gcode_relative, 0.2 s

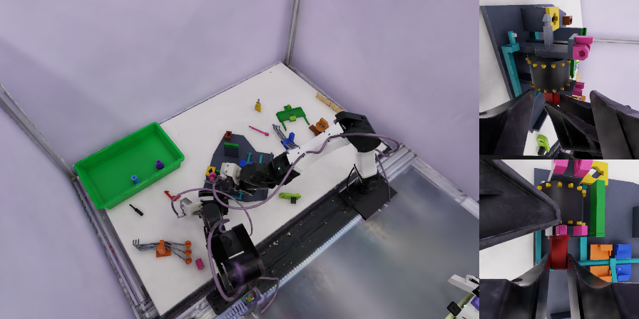R 271 101 73, 66 38 -64, 65 -72 24, 20. L 281 162 93, 84 -46 -29, 20 -23 95, 72. Camera -167 411 1055, 45 -33 -83, -60 -80 0

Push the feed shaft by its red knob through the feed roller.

T1 G91 G1 X0.0 Y0.0 Z0.0 A0.0 B0.0 C0.0 S0.0
T2 G91 G1 X-1.4 Y1.5 Z3.8 A-0.2 B0.1 C0.2 S72.3
